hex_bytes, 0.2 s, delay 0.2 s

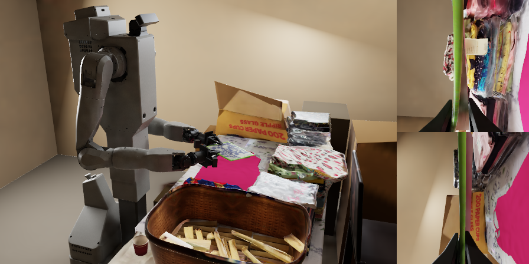R 96 732 1705, 82 5 57, -4 100 -2, 7. L 116 741 1825, 73 3 -69, -9 99 -5, 17. Camera 961, 0 34 94, 100 0 0

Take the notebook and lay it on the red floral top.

8037F87FE800800800FFF8008008008118027DF631
